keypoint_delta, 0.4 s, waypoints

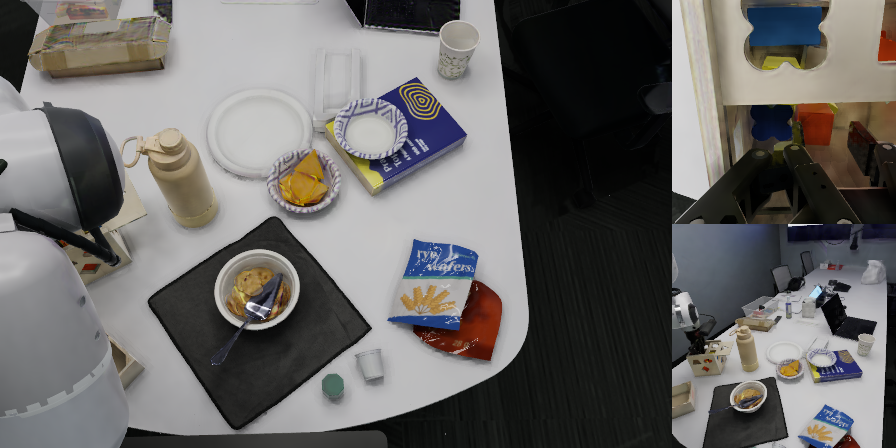R -525 991 468, 0 100 0, 48 0 -88, 38. Camera 1087, 0 90 45, 100 0 0

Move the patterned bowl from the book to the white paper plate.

R503463500502499498498500505
